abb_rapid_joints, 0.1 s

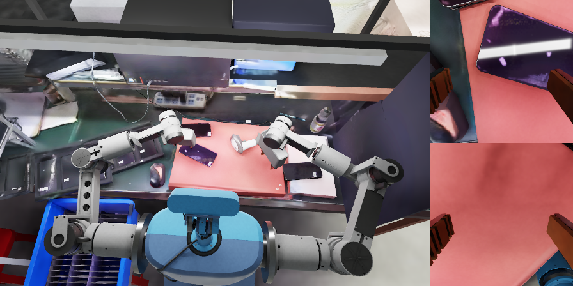R joints 15 68 -84 -82 -95 -59, 394 -233 126, 0 0 -100, -87 -50 0, 68. L joints -19 82 -73 -94 89 -59, 441 145 135, 17 -5 -98, -12 -99 3, 68. Camera -95 -32 1151, 48 3 -88, 6 -100 0
T_ROB_R: MoveAbsJ [15.0,67.6,-83.6,-81.8,-94.6,-58.6], vmax, fine, tool0;
T_ROB_R: g_MoveTo 68.0;
T_ROB_L: MoveAbsJ [-18.7,82.2,-73.0,-94.3,88.8,-58.8], vmax, fine, tool0;
T_ROB_L: g_MoveTo 68.0;

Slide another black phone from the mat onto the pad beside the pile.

T_ROB_L: MoveAbsJ [-16.2,91.5,-60.0,-92.4,87.1,-50.1], vmax, fine, tool0;
